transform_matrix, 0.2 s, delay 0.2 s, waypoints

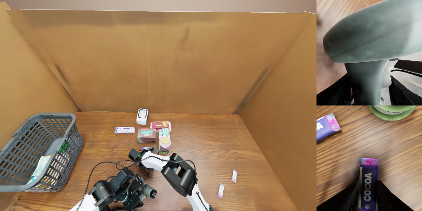R 291 30 17, 35 -20 -91, -49 -87 0, 25. L 71 77 118, -4 -57 -82, -73 -55 41, 49. Camera -45 -14 913, 71 0 -71, 1 -100 1
right matrix: 0.796 -0.493 0.350 0.291 -0.449 -0.870 -0.204 0.030 0.405 0.005 -0.914 0.017; gripper: 0.025
left matrix: 0.687 -0.726 -0.037 0.071 -0.611 -0.549 -0.570 0.077 0.393 0.414 -0.821 0.118; gripper: 0.049

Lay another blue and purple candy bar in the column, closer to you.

right matrix: 0.794 -0.498 0.348 0.296 -0.455 -0.867 -0.201 0.036 0.402 0.001 -0.916 0.043; gripper: 0.039
left matrix: 0.694 -0.719 -0.034 0.070 -0.600 -0.552 -0.579 0.077 0.398 0.422 -0.815 0.119; gripper: 0.043
